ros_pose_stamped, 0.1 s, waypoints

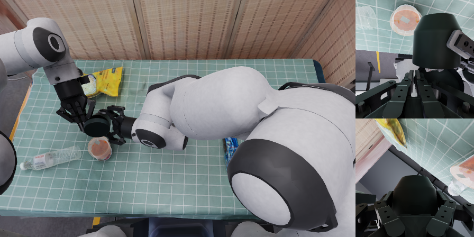R 418 269 150, 30 92 -25, -77 8 -63, 70. L 383 305 205, -73 -21 -65, 22 -97 5, 4. Camera 130 -15 850, 39 1 -92, -3 -100 -2
right_pose: {position: {x: 0.4184, y: 0.2687, z: 0.1501}, orientation: {x: -0.657, y: 0.441, z: 0.164, w: 0.589}}
right_gripper: {position: 0.0700}
left_pose: {position: {x: 0.3834, y: 0.3049, z: 0.2048}, orientation: {x: 0.903, y: 0.091, z: -0.414, w: 0.072}}
left_gripper: {position: 0.0038}

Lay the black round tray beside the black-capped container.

right_pose: {position: {x: 0.4150, y: 0.2695, z: 0.1472}, orientation: {x: -0.656, y: 0.474, z: 0.204, w: 0.550}}
right_gripper: {position: 0.0300}
left_pose: {position: {x: 0.3994, y: 0.3156, z: 0.2018}, orientation: {x: 0.852, y: 0.086, z: -0.513, w: 0.064}}
left_gripper: {position: 0.0001}
